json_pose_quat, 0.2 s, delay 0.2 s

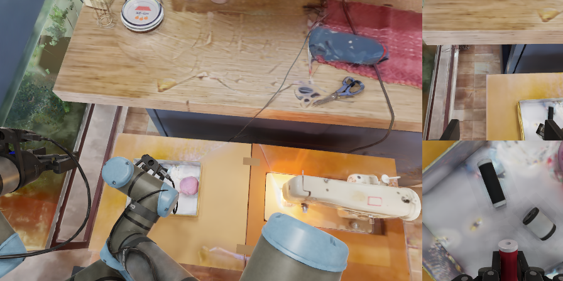R 346 162 55, 0 0 -100, -55 -83 0, 19. L 384 320 350, 54 -2 -84, -3 -100 0, 87. Camera 220 -114 985, 34 8 -94, 10 -99 -4
{"right": {"position": [0.346, 0.162, 0.055], "rotation": [0.001, -0.957, 0.289, -0.002], "gripper": 0.019}, "left": {"position": [0.384, 0.320, 0.350], "rotation": [0.006, 0.960, -0.015, 0.279], "gripper": 0.087}}

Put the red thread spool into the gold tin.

{"right": {"position": [0.342, 0.169, 0.022], "rotation": [0.002, -0.957, 0.289, 0.004], "gripper": 0.004}, "left": {"rotation": [0.006, 0.960, -0.016, 0.278], "gripper": 0.088}}
